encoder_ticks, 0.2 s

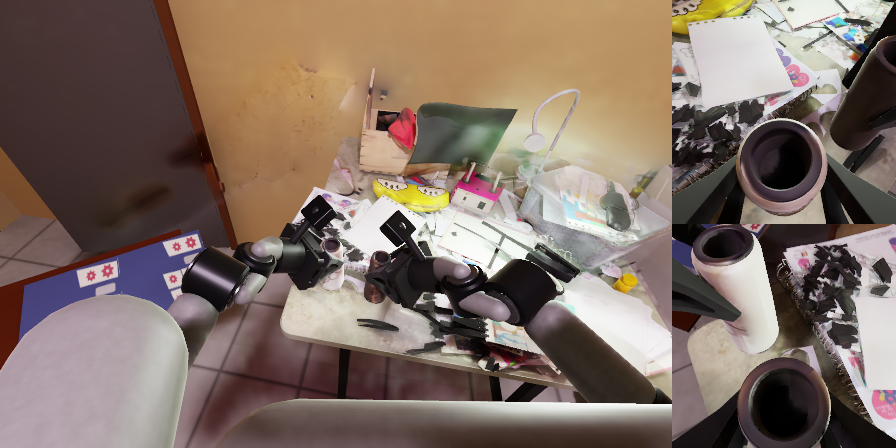R joints 12 43 -21 -146 14 50 -19, 438 -19 136, 49 65 -58, 79 -61 -1, 39. L joints 18 38 -6 -147 1 48 -43, 461 66 147, 47 -67 -57, -82 -56 -2, 44. Torso joints 702. Base. Camera 64 58 618, 72 0 -70, 1 -100 1
2189,2543,1813,388,2210,2612,1831,39,2256,2478,1985,379,2062,2594,1557,44,702,0,0,2048

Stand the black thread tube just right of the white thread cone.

2169,2505,1737,421,2166,2612,1859,0,2275,2498,2030,400,2080,2543,1520,0,702,0,0,2048
